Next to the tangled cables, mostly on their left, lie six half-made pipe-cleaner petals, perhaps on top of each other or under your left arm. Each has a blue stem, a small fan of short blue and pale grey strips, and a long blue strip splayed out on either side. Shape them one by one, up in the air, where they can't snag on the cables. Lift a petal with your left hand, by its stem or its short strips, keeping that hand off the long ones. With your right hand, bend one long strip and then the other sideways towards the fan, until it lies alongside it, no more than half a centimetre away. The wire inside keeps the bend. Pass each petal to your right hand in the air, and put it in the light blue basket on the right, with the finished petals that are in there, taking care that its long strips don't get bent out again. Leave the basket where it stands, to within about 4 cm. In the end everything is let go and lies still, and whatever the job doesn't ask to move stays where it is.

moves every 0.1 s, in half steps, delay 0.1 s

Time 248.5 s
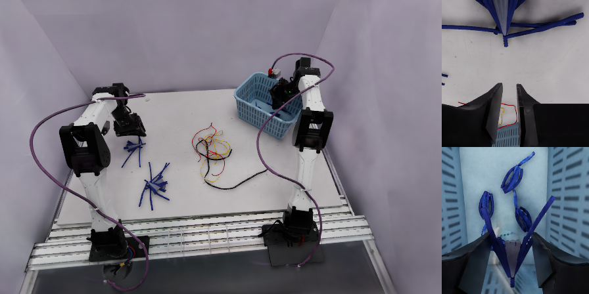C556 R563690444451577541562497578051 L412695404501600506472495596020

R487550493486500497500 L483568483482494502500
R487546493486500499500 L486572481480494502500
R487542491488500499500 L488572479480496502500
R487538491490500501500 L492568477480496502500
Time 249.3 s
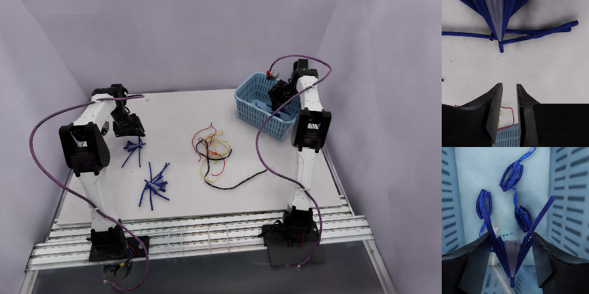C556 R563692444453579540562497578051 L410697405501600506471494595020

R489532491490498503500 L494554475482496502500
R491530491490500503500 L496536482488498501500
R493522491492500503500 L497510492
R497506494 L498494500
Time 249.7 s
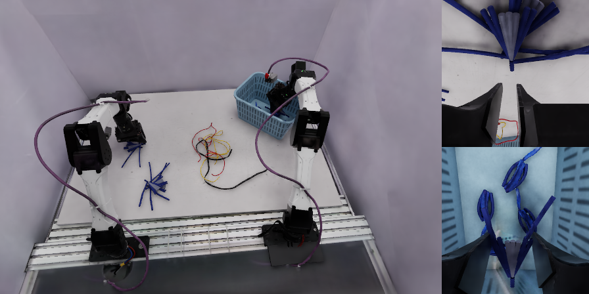C556 R562696444452580537561500579051 L410704402500600498471502596020

R498496496 L500492502
R498496498 L502492502
R498494500 L502492502
R498494500 L502494502
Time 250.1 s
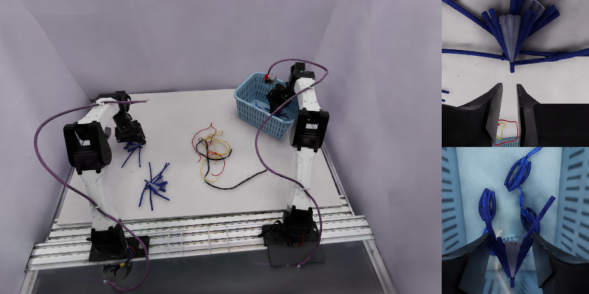C556 R562697443452580536561501579051 L410705401500600498470502595020

R500494502 L502494502
R500494502 L502494502
R500494502 L502494502
R500494502 L500494502
R500494504 L502494502
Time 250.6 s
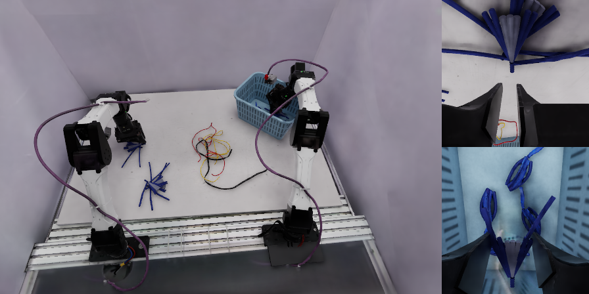C556 R561697443452580535561502579051 L410705401500600498470502595020

R502494502 L500494502
R502494504 L500494502
R502496502 L502494502
R502496502 L502494502
L500494502
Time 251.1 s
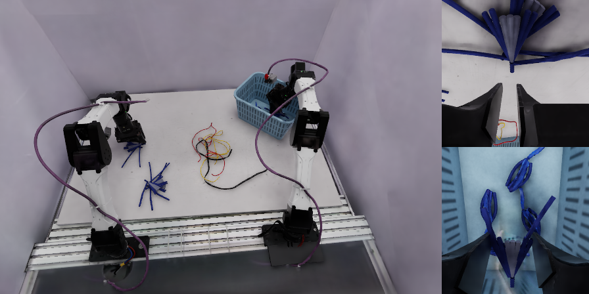C556 R561697443451580536561502579051 L410705401500600498470502595020

L500494502
R500508502500500498500 L501502508
R498516502500500496500 L503508512
R496524502499500494500 L503516512
R494532501497498494500 L505524512
R494534501497498492500 L503532510
R494540503495498490500 L503538508
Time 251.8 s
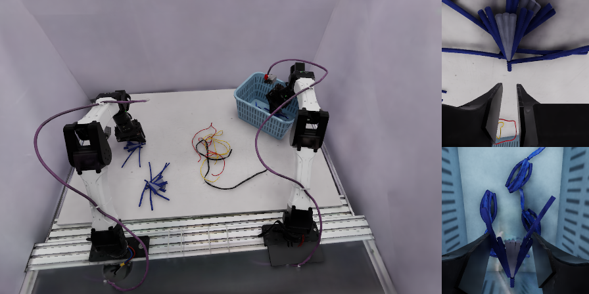C556 R561698443451580535561502579051 L409704402500600499470501595020

R496546504495498490500 L502544504
R498548504495500490500 L504548500
R500536504497500490500 L504548494492500499500
R501528506499500490500 L503550490490500499500
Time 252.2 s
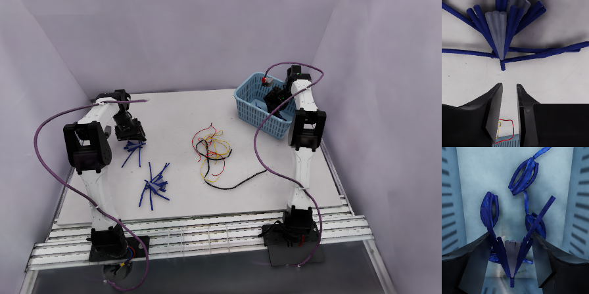C556 R559702443452581533560503580051 L409704404500600502470498595020

R500532504497500490500 L501550486490500499500
R500532502497500490500 L499548486490500499500
R500534504497500490500 L499548484490500499500
R500532504497498490500 L499542484492500499500
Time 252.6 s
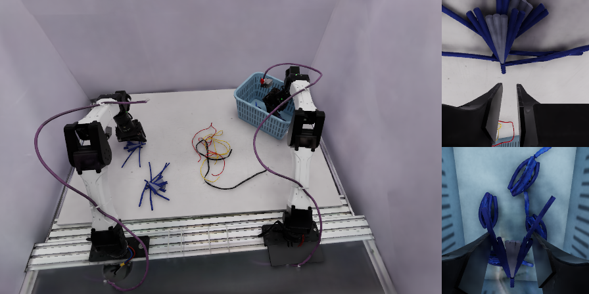C556 R559704443453582532560503580051 L409706404500600502470498595020

R500530504499500490500 L499542484492500499500
R502526504499500492500 L499538486492500499500
R504518504501500492500 L499530492494500500500
R504516502499500492500 L499526492
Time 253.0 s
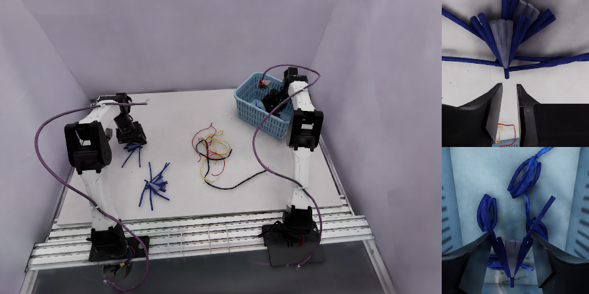C556 R559705443454583531560503580051 L409708403500600501470499595020

R504516502499500492500 L499526492494500500500
R504516500499500494500 L499526492494500500500
R502514500 L499526492494500500500
R502510502 L499524492494500500500
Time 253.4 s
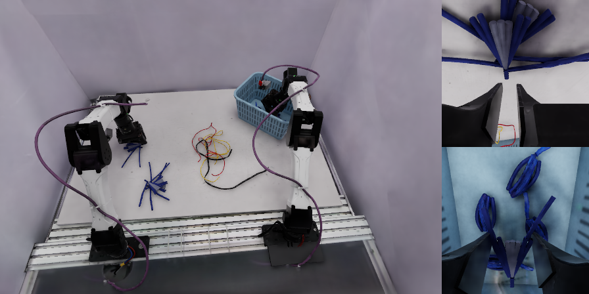C556 R559706443456584531560502580051 L409708403500600501470499595020

R500508500 L499520494
R500508500 L500512496
L500504498
hold
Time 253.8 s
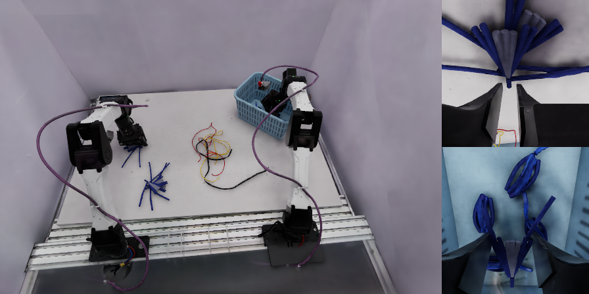C556 R559707443457585531560501580051 L409711402500600498470502595020

hold
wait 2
R500500498500500500514 L500500500500500500495
R500500498500500500509 L500502500500500500495
R500500498500500500506 L500502500500500500480
